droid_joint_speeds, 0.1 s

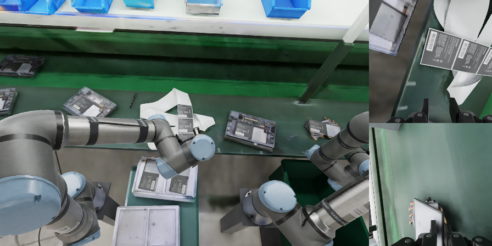R joints -143 -131 -128 40 121 67, 362 -861 28, 80 -23 -55, -53 15 -83, 12. L joints -152 -98 -119 -35 115 -168, 236 -105 153, 51 -5 -86, 81 35 47, 29. Camera -193 -28 975, 54 0 -84, 4 -100 3

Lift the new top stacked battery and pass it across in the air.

[0.08, 0.26, 0.07, -0.27, -0.06, 0.04, 1.00, 0.46, -0.24, 0.41, 0.17, -0.65, 1.24, 0.66]
